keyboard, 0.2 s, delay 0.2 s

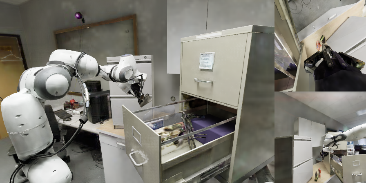R 6 310 958, 21 91 35, -48 -21 85, 18. Camera 681, -1 25 97, 100 5 0

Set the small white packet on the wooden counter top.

> a15 f40 w35 q1 j2 x18
